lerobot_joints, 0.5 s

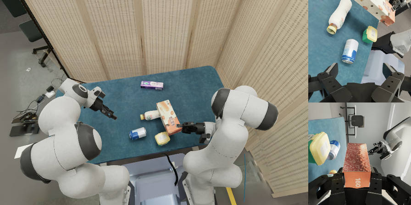R joints -24 15 -9 -157 66 84 51, 295 -165 171, 15 99 0, -1 0 100, 39. L joints 1 -10 15 -140 -32 101 39, 374 221 250, -22 -64 -73, -74 -38 55, 85. Camera -168 11 1176, 55 -3 -83, -9 -100 -2
{"right_j1.pos": -24.2, "right_j2.pos": 14.5, "right_j3.pos": -9.3, "right_j4.pos": -157.3, "right_j5.pos": 66.1, "right_j6.pos": 84.5, "right_j7.pos": 51.0, "right_grip.pos": 46, "left_j1.pos": 0.5, "left_j2.pos": -10.2, "left_j3.pos": 15.5, "left_j4.pos": -139.7, "left_j5.pos": -32.3, "left_j6.pos": 101.1, "left_j7.pos": 39.3, "left_grip.pos": 100}

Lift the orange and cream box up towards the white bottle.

{"right_j1.pos": -17.4, "right_j2.pos": 12.7, "right_j3.pos": -1.8, "right_j4.pos": -157.6, "right_j5.pos": 79.7, "right_j6.pos": 88.0, "right_j7.pos": 54.3, "right_grip.pos": 0, "left_j1.pos": 1.7, "left_j2.pos": -2.0, "left_j3.pos": 17.9, "left_j4.pos": -136.4, "left_j5.pos": -41.8, "left_j6.pos": 95.8, "left_j7.pos": 37.6, "left_grip.pos": 100}
